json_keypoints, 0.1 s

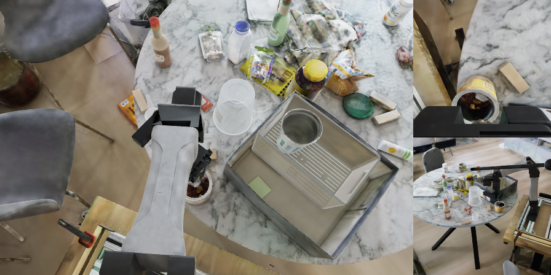R 270 65 99, -4 3 -100, 96 -26 -5, 12. Camera 143 -5 749, 32 14 -94, 39 -92 0
{"arm": {"points": [275.0, 60.9, 218.7, 254.9, 69.1, 99.6, 285.9, 60.7, 98.1]}}

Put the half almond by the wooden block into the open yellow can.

{"arm": {"points": [262.4, 61.2, 227.7, 249.3, 71.9, 108.1, 275.7, 64.5, 107.7]}}
